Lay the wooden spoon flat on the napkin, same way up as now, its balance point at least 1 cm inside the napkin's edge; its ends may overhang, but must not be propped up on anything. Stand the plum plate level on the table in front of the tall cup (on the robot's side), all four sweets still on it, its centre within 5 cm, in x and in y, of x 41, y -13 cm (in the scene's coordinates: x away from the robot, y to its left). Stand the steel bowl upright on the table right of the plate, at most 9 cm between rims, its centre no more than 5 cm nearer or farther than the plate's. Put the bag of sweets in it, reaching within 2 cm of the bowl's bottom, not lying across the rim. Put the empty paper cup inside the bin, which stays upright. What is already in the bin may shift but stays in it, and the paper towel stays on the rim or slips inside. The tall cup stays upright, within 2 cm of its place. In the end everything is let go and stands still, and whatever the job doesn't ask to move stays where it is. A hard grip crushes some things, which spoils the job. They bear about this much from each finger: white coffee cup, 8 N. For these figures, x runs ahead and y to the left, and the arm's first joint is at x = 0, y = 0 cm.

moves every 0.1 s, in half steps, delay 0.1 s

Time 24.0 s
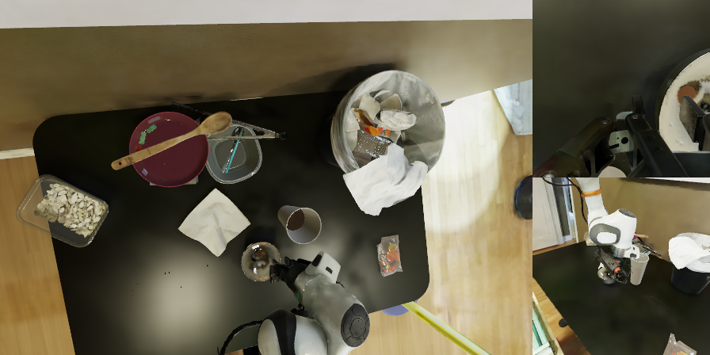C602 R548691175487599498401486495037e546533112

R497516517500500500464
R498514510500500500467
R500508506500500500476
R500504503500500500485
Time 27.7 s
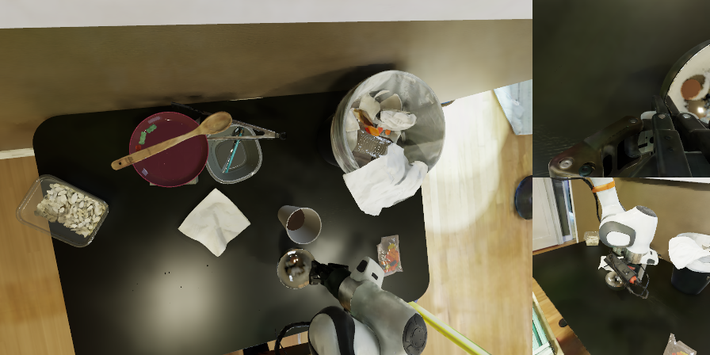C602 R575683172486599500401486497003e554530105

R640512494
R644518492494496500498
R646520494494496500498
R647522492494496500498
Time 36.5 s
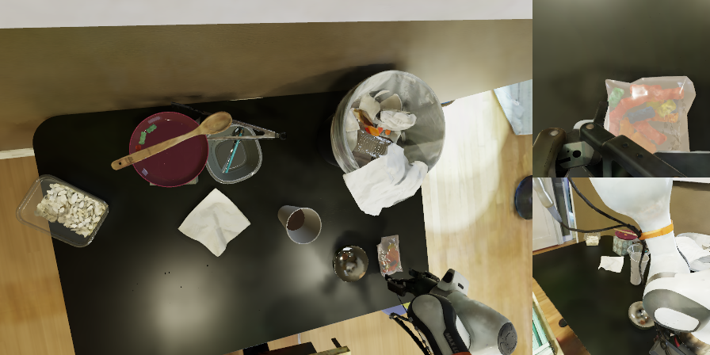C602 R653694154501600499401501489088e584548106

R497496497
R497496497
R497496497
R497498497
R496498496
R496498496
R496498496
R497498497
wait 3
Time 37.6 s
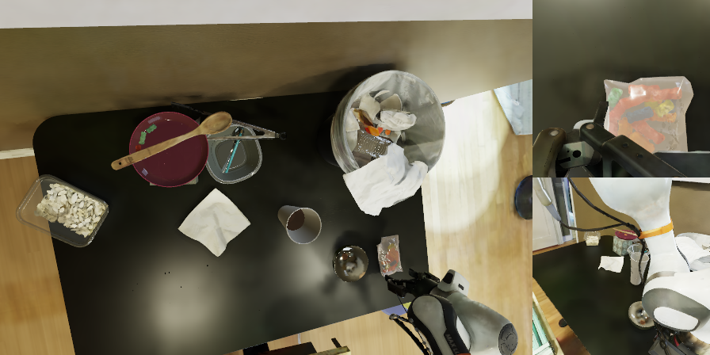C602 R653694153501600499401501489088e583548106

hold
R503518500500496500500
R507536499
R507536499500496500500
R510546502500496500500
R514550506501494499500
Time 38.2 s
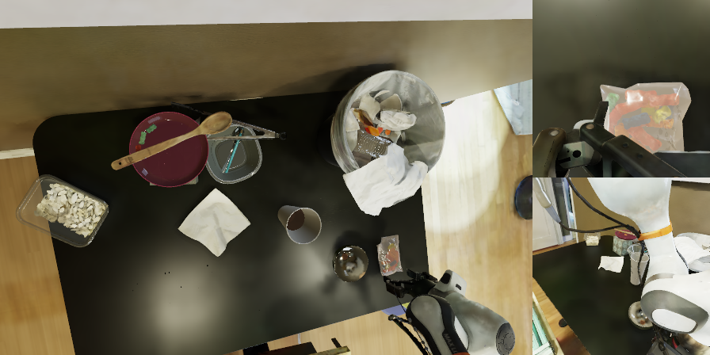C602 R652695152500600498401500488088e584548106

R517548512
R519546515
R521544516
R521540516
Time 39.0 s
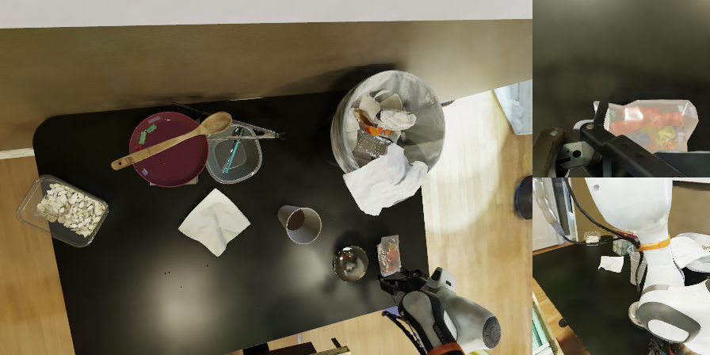C602 R652702151500600498401499485088e586553107

R519530517
R517530517
R517526517
R517524517
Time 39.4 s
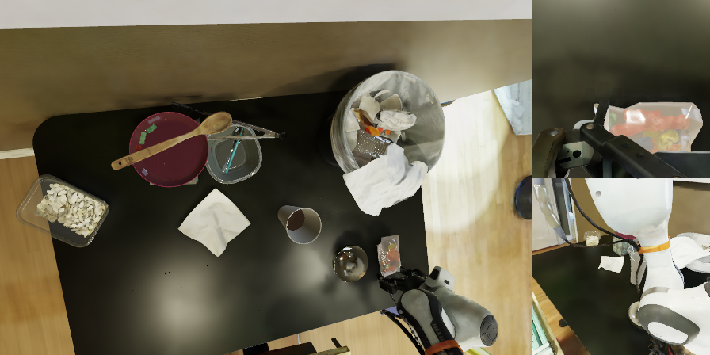C602 R652704151500600498401499485088e587554108

R518522516
R518520516
R517520515
R517520515
R514518512
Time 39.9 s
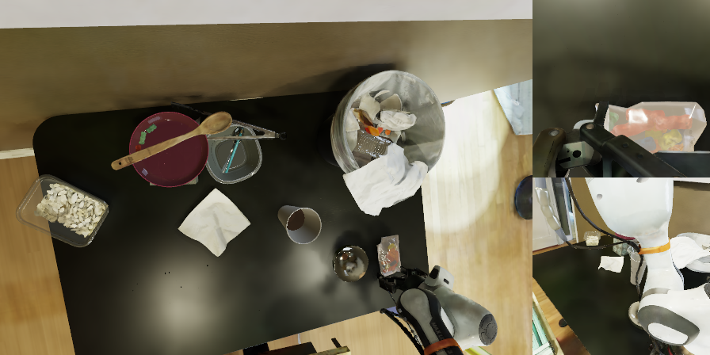C602 R652705152500600498401500485088e588555108

R511514509
R506508506
R500504503
hold
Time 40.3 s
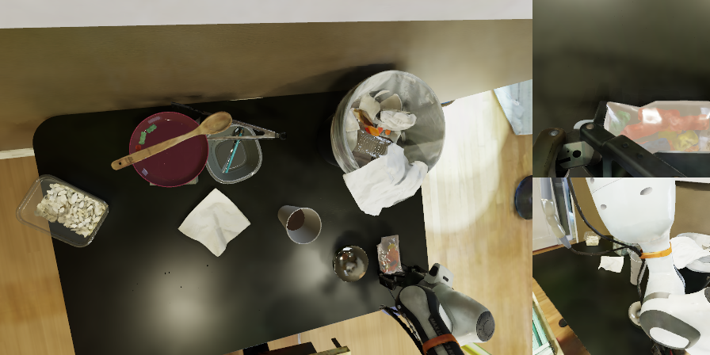C602 R654707153501600499401501485088e589557108

hold
R500494497
R500494497
R500494497
R500494497
R500494497
R500494497
R499494496
R499496496
R499496496
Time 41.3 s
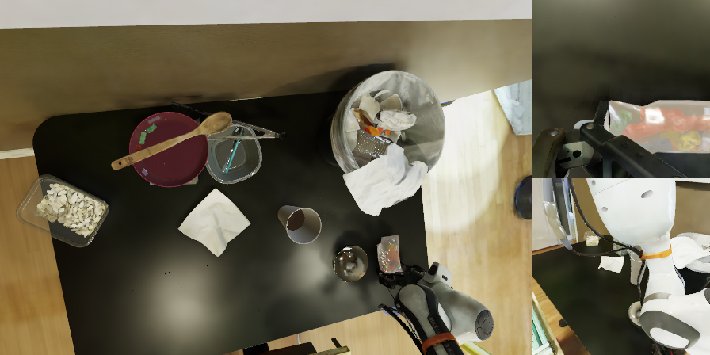C602 R654707153501600500401501485088e589558108

R499498496
R496498496
R496498496
R496498496
R496500496499500501482
R497500497499500501482
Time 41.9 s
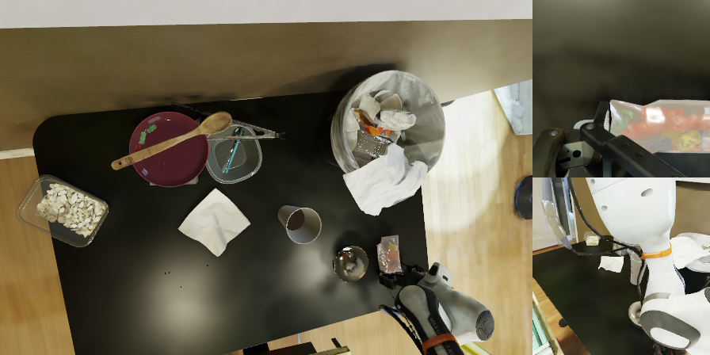C602 R654707153501600500401501485087e589557108

R497500497499500501485
R497500497499500501490
R499500499499500501490
R499500499499500501490
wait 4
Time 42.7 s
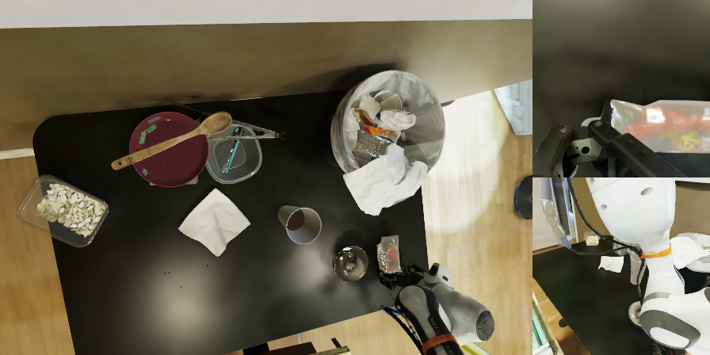C602 R654707153501600499401501485080e589557108

R500480500
R500458500
R499434501494494500490
R494416503489486497490
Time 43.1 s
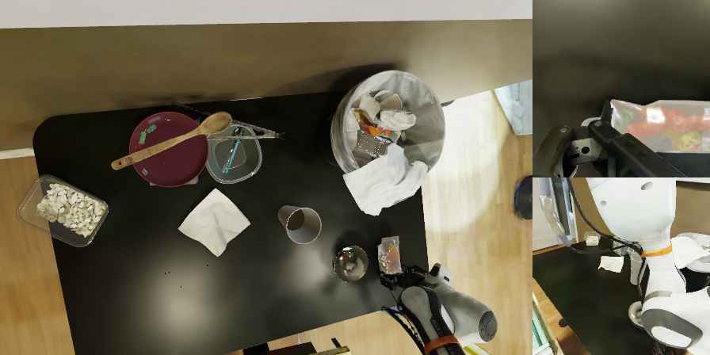C602 R654705153500600498401500484080e588555108

R489410503480476497490
R482414504473470495490
R477420505469466496490
R477426508468464495490
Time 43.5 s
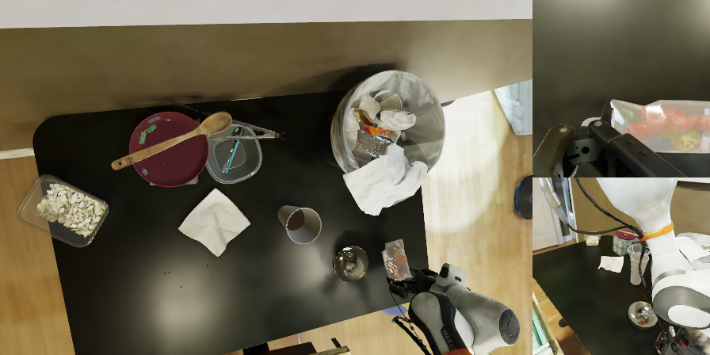C602 R653692152502599488404498471080e582549108

R481430509468462495490
R488432511469462494490
R490434512469462494490
R490436512469462494490
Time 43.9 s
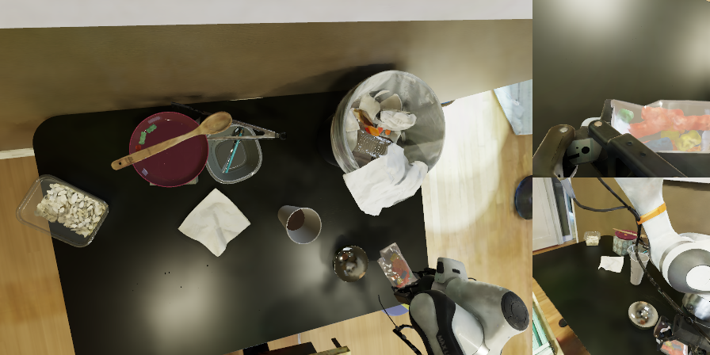C602 R649681151507595471412493454080e575544110

R484438515469460494490
R481440518469458494490
R471448519470456492490
R461454520469456491490
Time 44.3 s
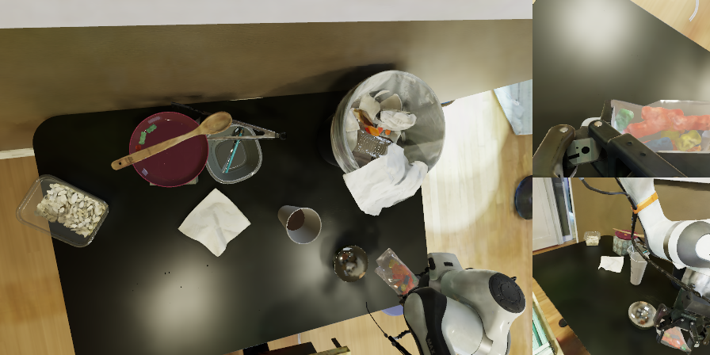C602 R647672151517589457422486439080e569541111

R451462519472456488490
R440468515473456487490
R435474513475458485490
R430478511475460482490
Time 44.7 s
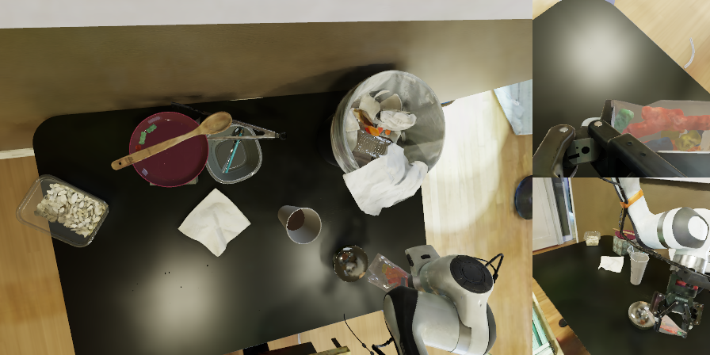C602 R641666153534579448436479426080e562539113

R433502514482468484490
R437526515488474487490
R450550514495484491490
R463562513499492496490
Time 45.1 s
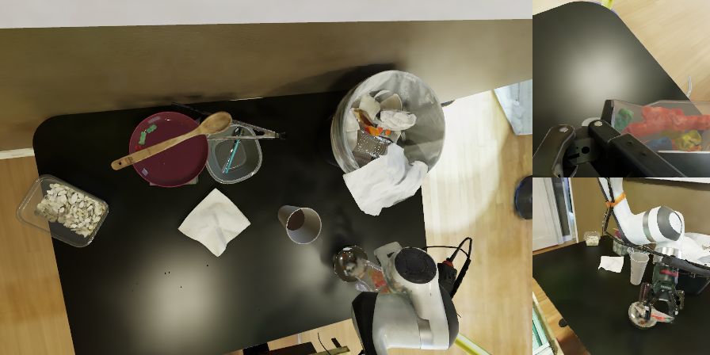C602 R631665154548569446447474419080e555538115

R478556518
R484558524506498500490
R487556529508498500490
R489548532508498500490
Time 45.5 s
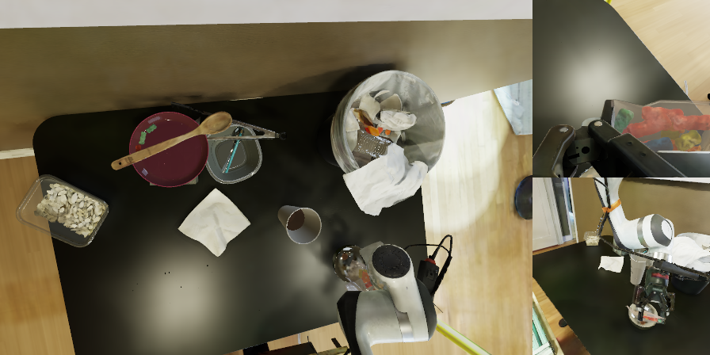C602 R627671152549567445448472419080e553540118

R488544534508496500490
R488544536508496500490
R489538535508496500490
R489538535508498500490
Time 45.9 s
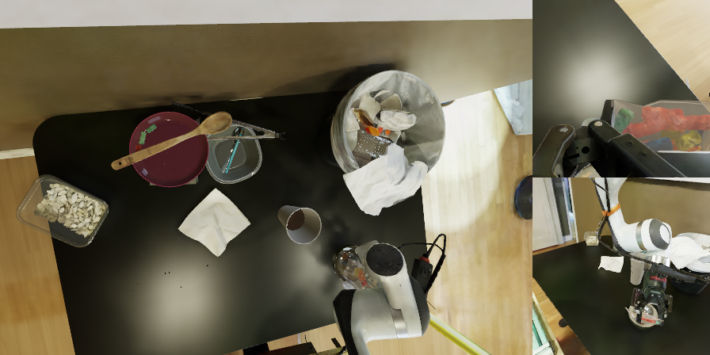C602 R626674152550567445448472419080e554541119

R489538535508498500490
R491538537508498500490
R489540538508498500490
R489542538508498500490
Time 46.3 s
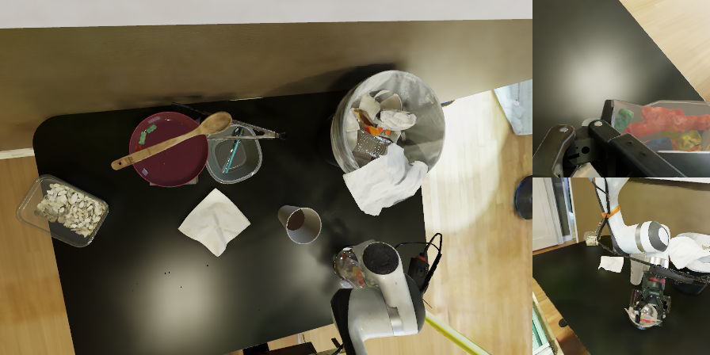C602 R625676152550567445448472419080e554542120

R488542536508498500490
R489538535507498502490
R492532535507498502490
R493528534508498500490
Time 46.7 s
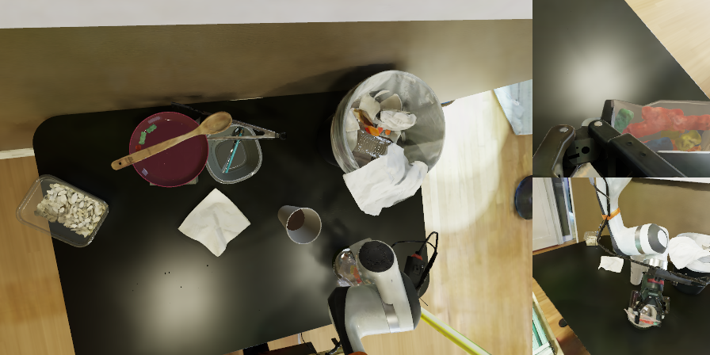C602 R625678153550567445448473419080e554543121

R493526534508498500490
R495524532508498500490
R495524532507498502490
R495522527
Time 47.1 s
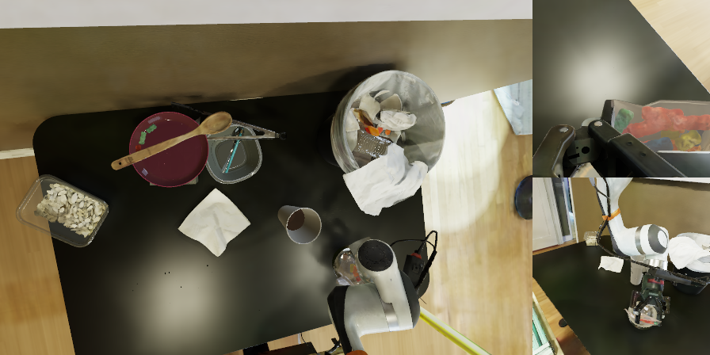C602 R625679154550568446449474418080e554544122

R495518518
R497510508
R498504504
hold
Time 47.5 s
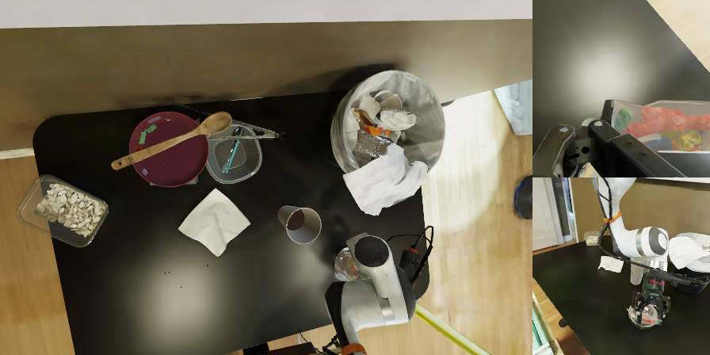C602 R624682157551569448449475417080e554546123

R499496499
R497498497
R496498496
R497498494
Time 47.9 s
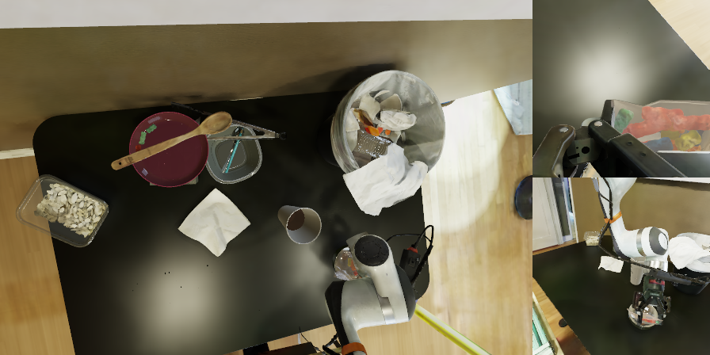C602 R624682157551569448449475417080e554546123

R499498496
R499496496
R499496496
R499496496
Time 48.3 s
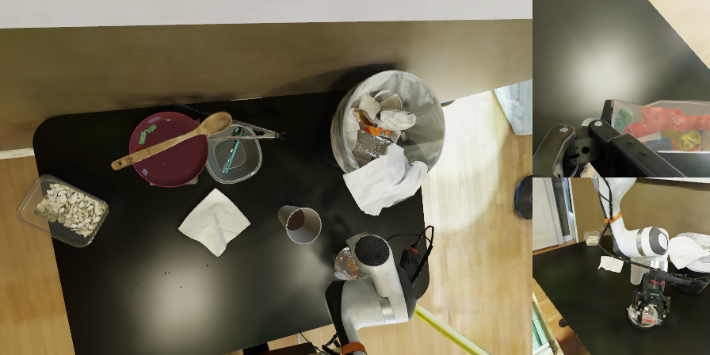C602 R624682157550569448449475418080e554546123

R499496496
R499496496
R500496497
R499496496
R500496497
R499496496
R499496496500500500514
R500498497500500500508
R500498497500500500508
hold
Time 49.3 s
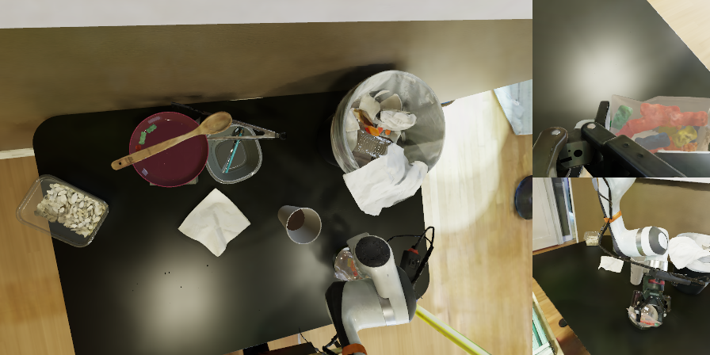C602 R624682157550569448449475418088e554546123

hold
hold
hold
hold
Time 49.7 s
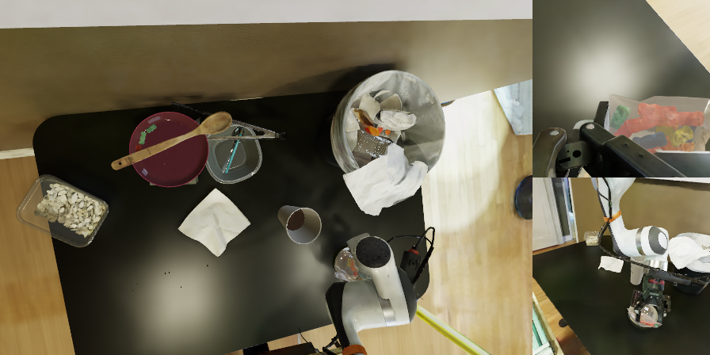C602 R624681157550569448449475418088e554545123

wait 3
R490486512
R481472524
R471452533500502500500
R462436539500506500500
R462410539501518504500
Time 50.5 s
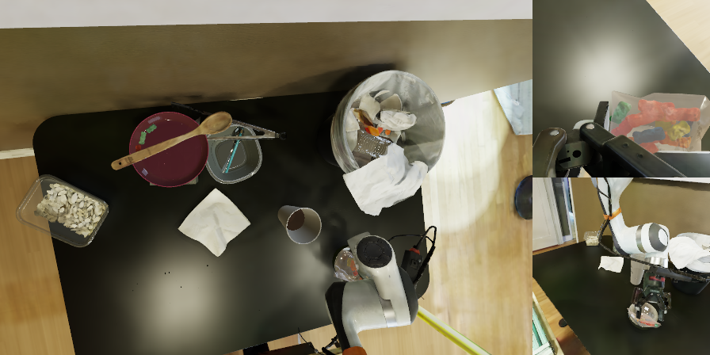C602 R622678159550570448449476418088e553544122

R465392533504528507500
R454378541508546512460
R438372551512560513460
R402402574517568515461
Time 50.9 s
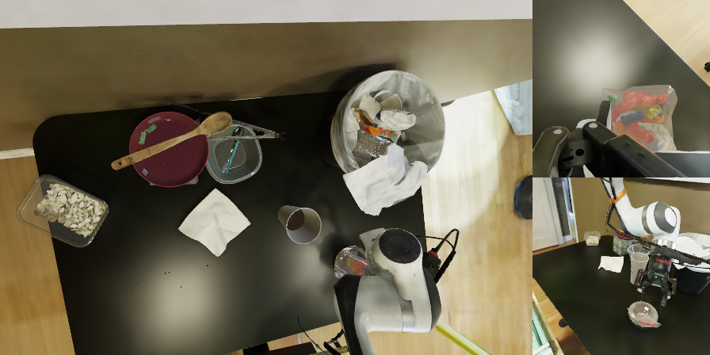C602 R616663163538573444437476426081e551539118

R376434593518572513470
R357466605518572508479
R350486609517572506489
R351498614515572505500
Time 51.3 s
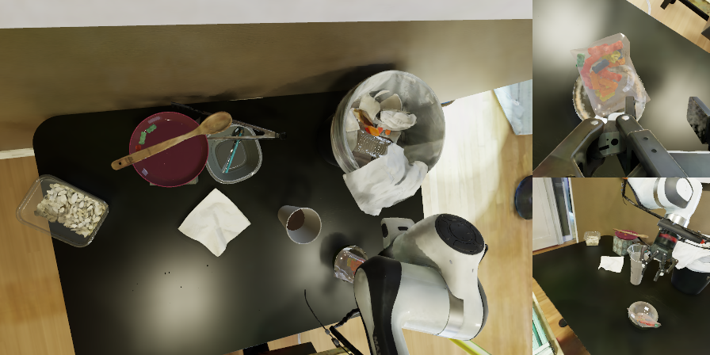C602 R600651173514581444419477446049e550537116

R351502614514574503500
R354502614514574503500
R351498614514574503500
R351496614513574502500
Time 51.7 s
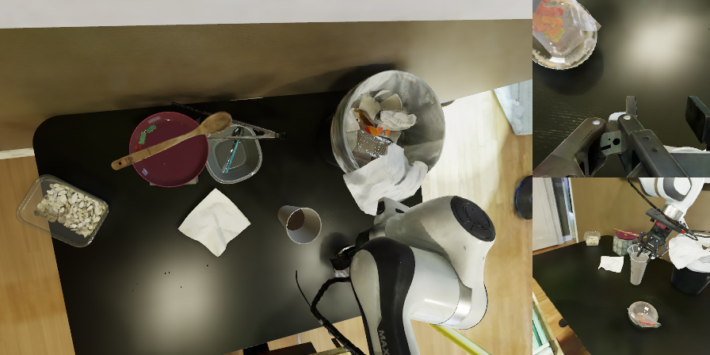C602 R574649191488588454405477479046e548539119

R353496615516574499500
R353500618516572496500
R351502617517572495500
R350498612517574492500
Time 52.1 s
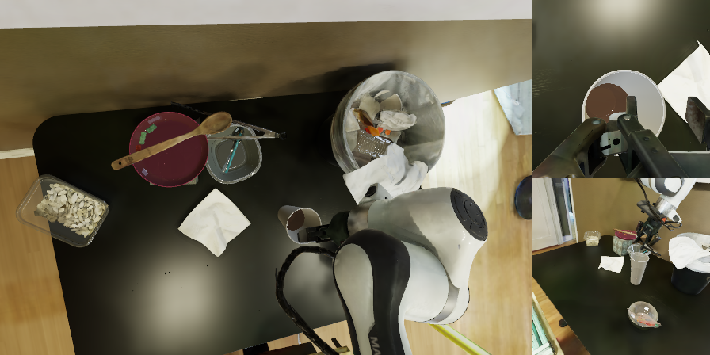C602 R551646208473591470404475511046e545539120

R349496608516574490500
R349494599516574490500
R348494595514574489500
R349494594516576488500
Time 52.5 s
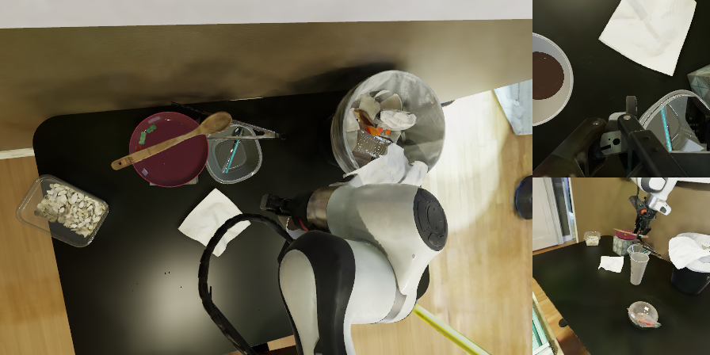C602 R528645226469595491412476541046e537539120

R349494594516576488500
R349496594516576488500
R355500597514574486500
R363506603513574482500
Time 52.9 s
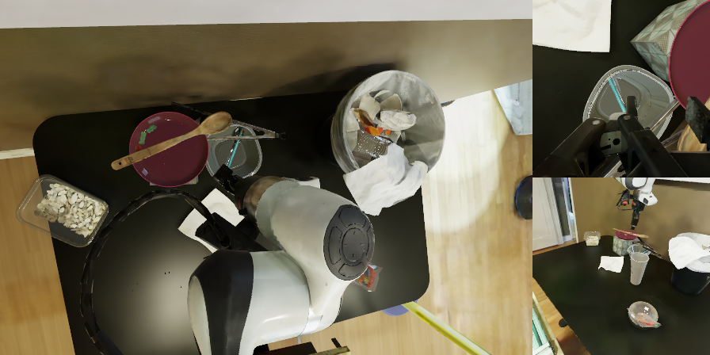C602 R504641240474596511431474568046e527540120

R366512614513574482500
R387542610512560483500
R411570604510548485500
R450594586507530487500
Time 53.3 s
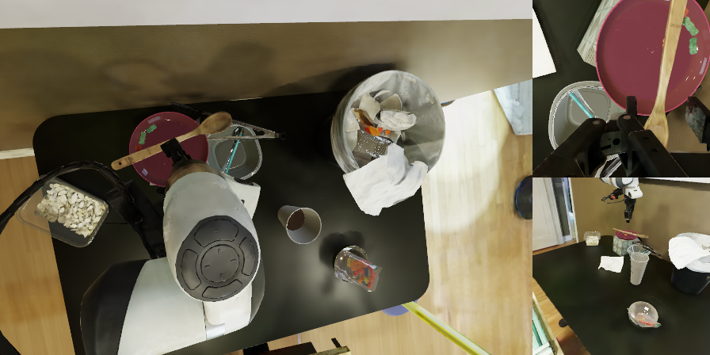C602 R483639252485596523455473585046e515546123

R480602572504518490500
R497580552503510492500
R502552537503506494500
R498526527502504496500
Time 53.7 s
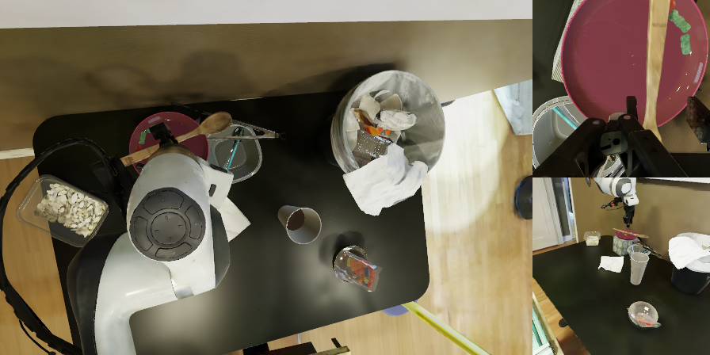C602 R479650260490596526462472588046e509557129

R495514518
R495512513
R494518508
R496520504
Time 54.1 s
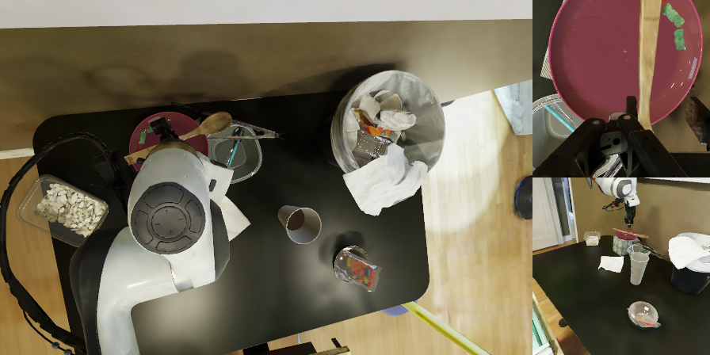C602 R479650262490596527463471588046e509559130

R496518501
R496510498
R497502497
R499496496
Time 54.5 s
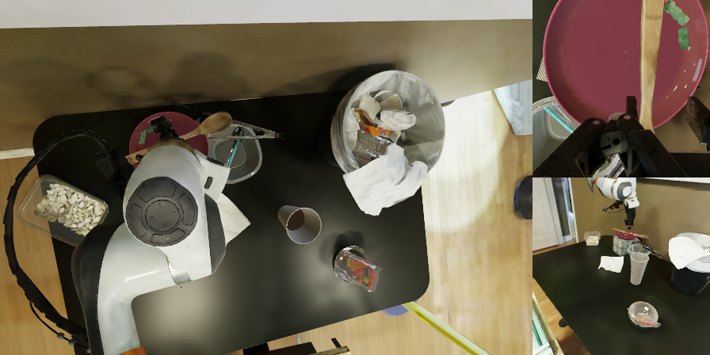C602 R479653263492596527463472589046e509562131

R499494496
R499496496
R500498494
R500498494
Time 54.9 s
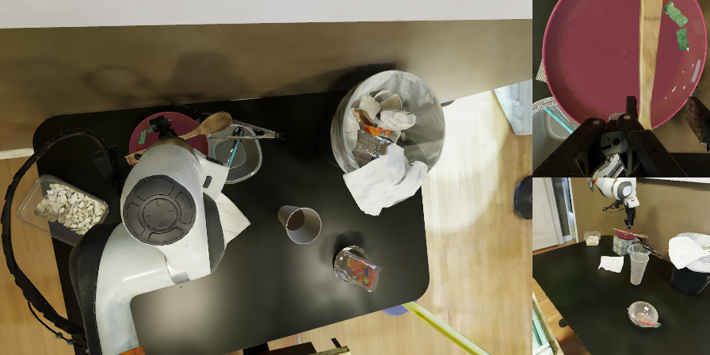C602 R478653263492596527463472589046e509563132

R500498494
R500498494
R500498494
R500498494
R502498496
R502498496
R502498496
R502500496
R502500496
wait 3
